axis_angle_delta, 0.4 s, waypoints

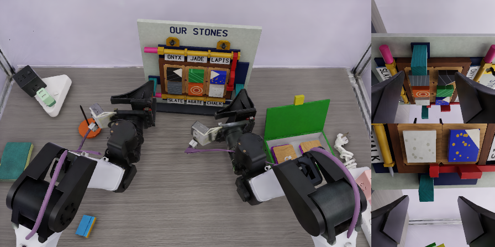R 525 -146 130, 98 19 3, -3 -1 100, 72. L 550 92 137, 100 -3 3, -3 1 100, 73. Camera -11 2 861, 54 -1 -84, -1 -100 1

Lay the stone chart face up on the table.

right position: 2.1 -0.1 -0.8; rotation: -0.38 0.91 0.18 2.3; gripper: 7.2
left position: 2.2 0.3 -1.7; rotation: 0.46 0.89 0.09 2.1; gripper: 7.2
